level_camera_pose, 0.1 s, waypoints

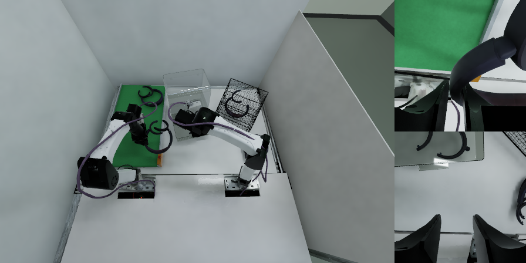R 47 684 373, 8 79 61, 95 -24 18, 36. L -263 811 358, 8 99 14, 96 -11 25, 14. Camera 964, 3 88 47, 100 -4 0
R512671343508579561595476518036 L434703339508599514596489525014

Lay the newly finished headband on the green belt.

R529676341506589545598487513036 L414710339497600499600503499000
